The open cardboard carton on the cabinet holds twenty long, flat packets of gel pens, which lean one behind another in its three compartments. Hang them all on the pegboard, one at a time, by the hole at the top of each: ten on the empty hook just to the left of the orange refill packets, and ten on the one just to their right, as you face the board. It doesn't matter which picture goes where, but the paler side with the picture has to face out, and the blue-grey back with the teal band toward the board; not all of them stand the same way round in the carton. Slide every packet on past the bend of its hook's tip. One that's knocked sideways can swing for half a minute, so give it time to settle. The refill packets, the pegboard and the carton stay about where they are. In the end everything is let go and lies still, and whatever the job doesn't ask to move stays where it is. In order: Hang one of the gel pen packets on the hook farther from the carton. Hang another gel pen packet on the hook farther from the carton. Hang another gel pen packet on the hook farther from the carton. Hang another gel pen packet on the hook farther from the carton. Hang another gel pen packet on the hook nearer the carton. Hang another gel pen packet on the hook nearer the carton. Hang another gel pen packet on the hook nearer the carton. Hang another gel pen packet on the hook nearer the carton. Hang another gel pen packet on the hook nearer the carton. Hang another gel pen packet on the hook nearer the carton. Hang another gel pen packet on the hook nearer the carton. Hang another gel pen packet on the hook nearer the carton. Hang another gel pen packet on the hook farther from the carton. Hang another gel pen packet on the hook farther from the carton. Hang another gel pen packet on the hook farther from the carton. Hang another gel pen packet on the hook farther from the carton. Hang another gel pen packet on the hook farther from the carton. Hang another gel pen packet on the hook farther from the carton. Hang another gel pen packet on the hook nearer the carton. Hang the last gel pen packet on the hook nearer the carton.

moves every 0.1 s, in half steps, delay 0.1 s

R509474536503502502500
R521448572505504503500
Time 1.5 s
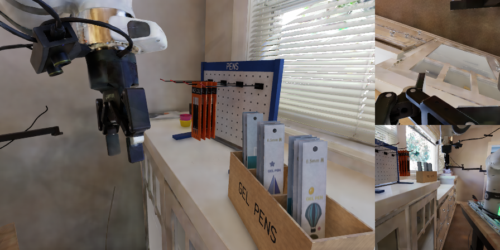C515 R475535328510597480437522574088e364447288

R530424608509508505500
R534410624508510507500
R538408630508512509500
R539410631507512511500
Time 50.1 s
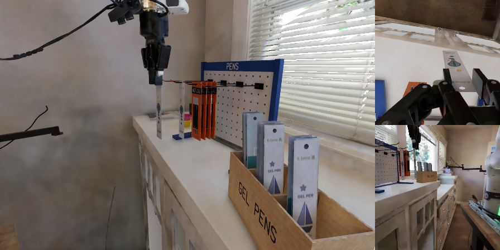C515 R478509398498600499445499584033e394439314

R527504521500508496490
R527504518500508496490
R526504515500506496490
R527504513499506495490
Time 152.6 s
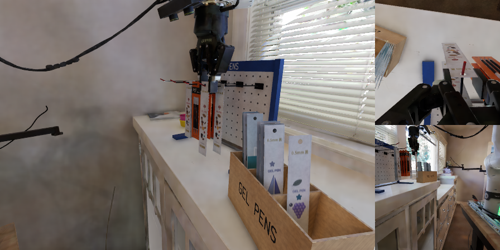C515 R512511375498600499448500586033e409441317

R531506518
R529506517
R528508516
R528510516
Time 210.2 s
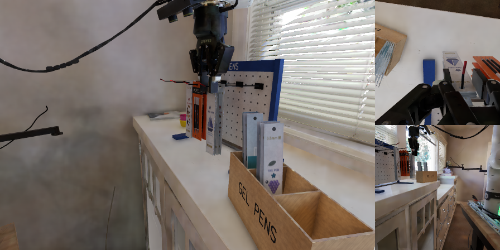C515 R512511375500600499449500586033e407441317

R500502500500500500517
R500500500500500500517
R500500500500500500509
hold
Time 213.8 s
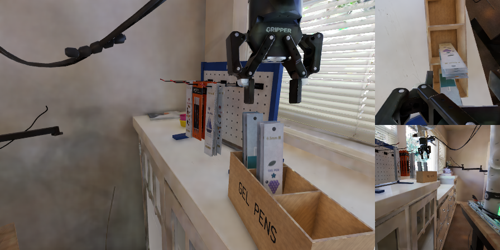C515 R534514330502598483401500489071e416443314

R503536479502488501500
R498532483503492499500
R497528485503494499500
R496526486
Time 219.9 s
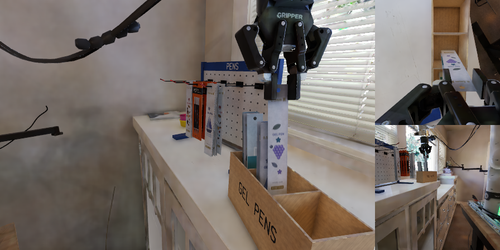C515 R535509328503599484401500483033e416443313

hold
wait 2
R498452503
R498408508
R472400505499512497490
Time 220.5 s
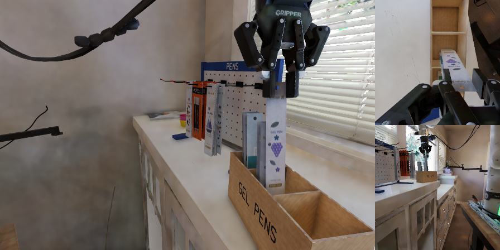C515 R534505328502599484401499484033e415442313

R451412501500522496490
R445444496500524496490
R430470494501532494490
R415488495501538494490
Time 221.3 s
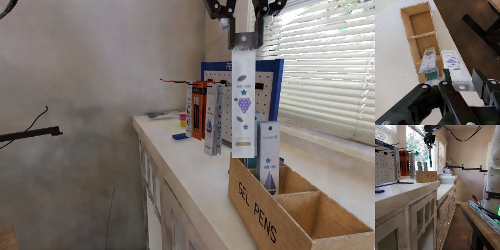C515 R518491330501599485401503513033e403440310

R434544561507552495490
R439546566508554493490
R445548567507554492490
R449548568508554491490
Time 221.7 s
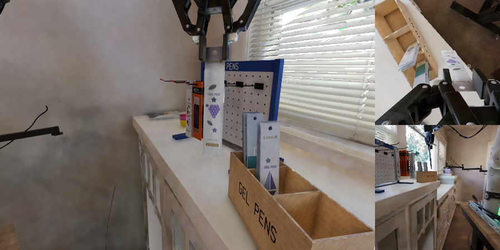C515 R508496340497599489408502538033e397439310

R450546566508554491490
R450546566510556490490
R451546564510556490490
R455546566509556492490
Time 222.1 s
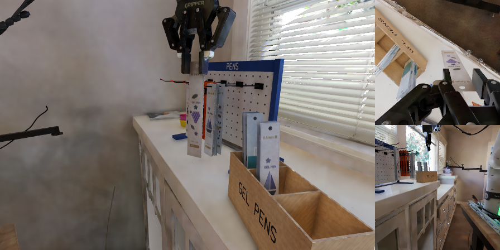C515 R501501351497600493421502561033e393439310

R456546567509554492490
R471536546507540492490
R488532544505534491490
R502528540505532491490
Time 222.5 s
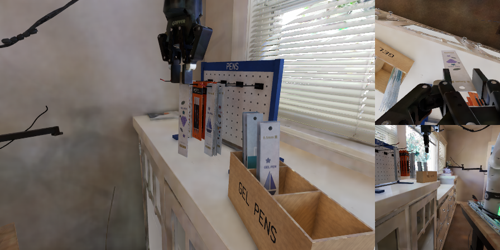C515 R496505360497600497436500577033e390439310

R510526543506530494490
R510524534503522495490
R520520525503514495490
R527518521502510497490
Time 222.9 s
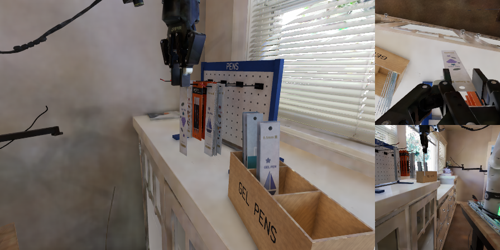C515 R496507365498600499445500584033e391439311

R531514518502508497490
R534512517502506497490
R533508519502504497490
R533508519
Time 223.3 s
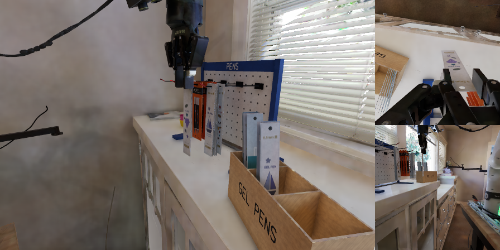C515 R499508367499600499447500585033e393439312

R533506519
R530506515
R525508512
R522508510
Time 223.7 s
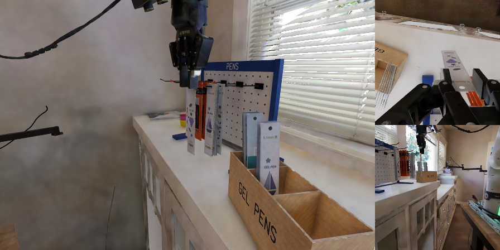C515 R501508368499600500447499585033e395439312

R517508507
R515506506
R515506506
R515506506
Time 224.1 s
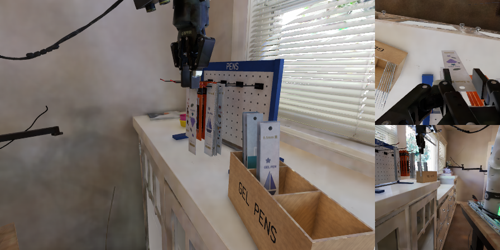C515 R501508369499600500447499585033e396439313

R513508505
R511506502
R505504499
R504500498
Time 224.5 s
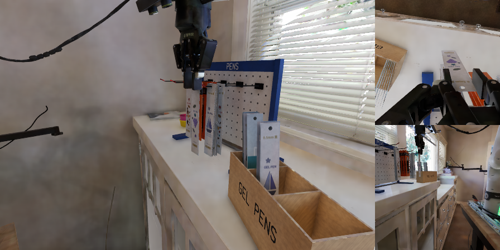C515 R503509370499600501448499585033e397439313

R502498497
R500498496
R500498496
R500500496
R500500496
hold
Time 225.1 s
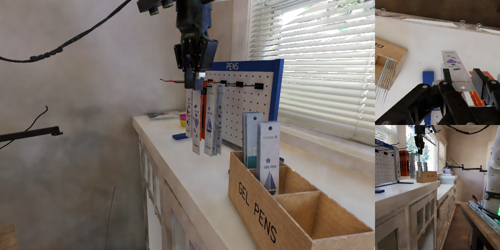C515 R503509370500600500448500585033e397439313

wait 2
R503500502
R509500505
R514500508
R514500508
R512500507
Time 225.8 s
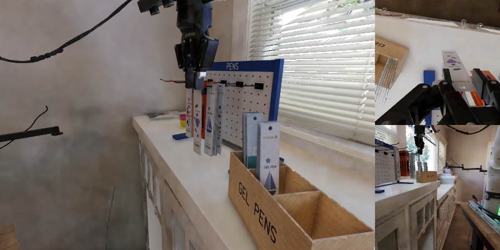C515 R504509370500600500448500585033e397439313

R509502505
R505502503
R505500503
R505500503
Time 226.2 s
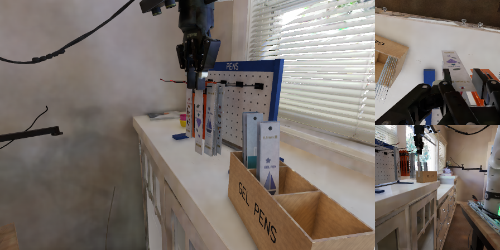C515 R505509370500600500448500585033e398439314

R505500503
R505498503
R503498502
hold
hold
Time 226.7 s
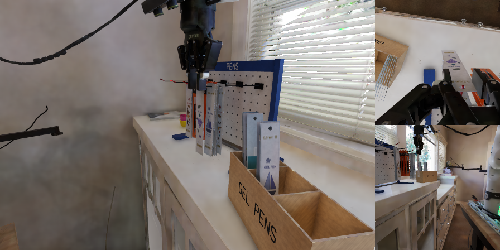C515 R505509371500600500448500585033e400440314

R498496499
R498496499
R498496499
R498496499
R498496499
R498496499
R498496499
R498496499
R498496499
R498496499
R503500502
R510504506
R517508510
R521512515
R528512519
R532512521
R535510520
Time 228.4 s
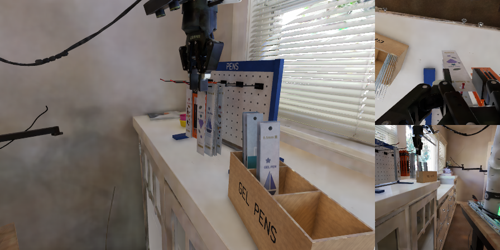C515 R507510371500600499448501585033e401440315

R535508520
R535506520
R534504522
R530504520
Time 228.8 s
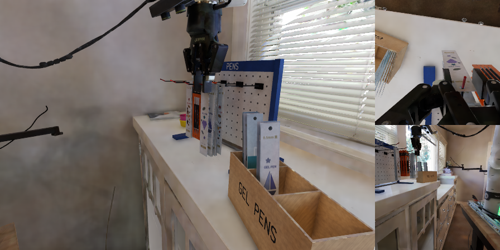C515 R508511372499600499448500585033e404440315

R530506520
R528506519
R528508519
R528508519
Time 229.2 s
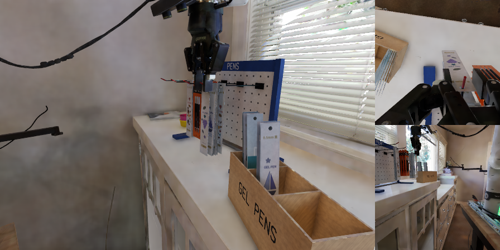C515 R509510373498600498448501585033e405440316

R527508518
R527508518
R527510518
R527510518
R527510518504502498517
R527508518504502498517
R527508518505502496517
R521512515504500498509
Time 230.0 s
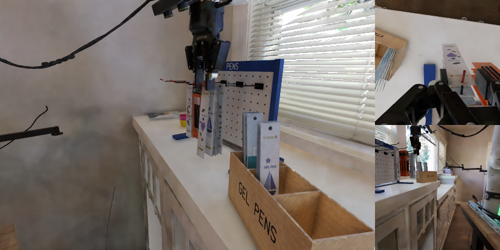C515 R511509374500600500449500586049e406441316

R509520508
R501520503
R497512498
R495504497
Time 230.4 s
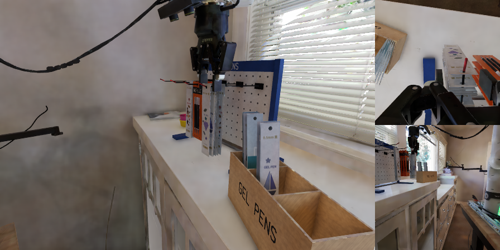C515 R513511375500600500449500586050e408441317

R493500496
R493498496
R493498496
R493478496
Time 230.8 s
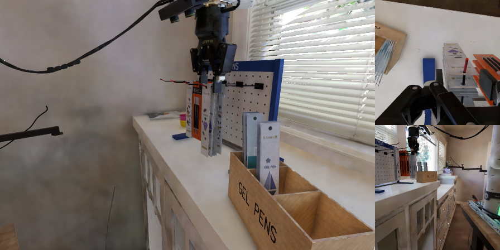C515 R513511375500600500449500586050e408441317

R493458496
R493432496
R491414495
R496430475495484504521
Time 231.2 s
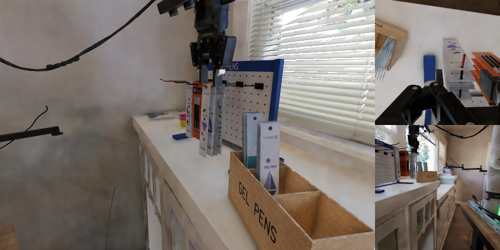C515 R513505375502600501449500586050e407441317

R500456456494468506521
R505482436492454507519
R511496421489446507510
R511498414489444507500
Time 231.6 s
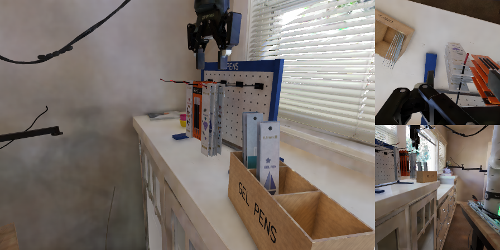C515 R514500370501600499435501576071e407441316

R508496414489442507500
R507496416489442507500
R507498416490440506500
R511502416490440506500
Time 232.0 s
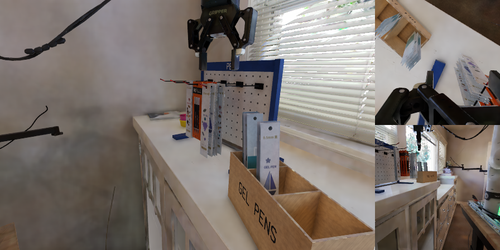C515 R516500359500600495416503554070e407441315

R512506415490440506500
R518516413489442507500
R525522413489442507500
R537532417490444506500
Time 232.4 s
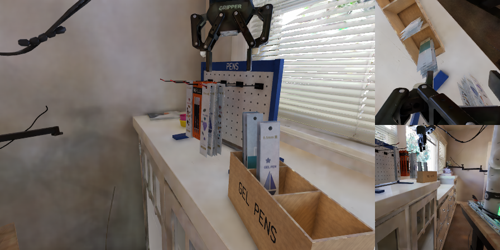C515 R519501349500600491405503532070e407441314

R549540420491444504500
R544536440494456503500
R551542444494458503500
R556544443494458503500
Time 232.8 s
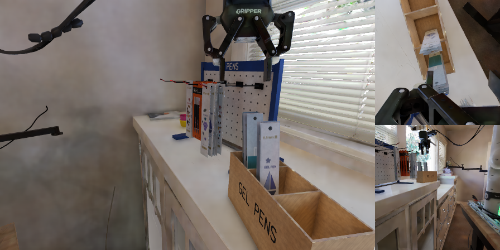C515 R525506338501599487400502506070e410441313

R556542447494462503500
R547552451495470501500
R537554459496476502500
R528552468496482502500
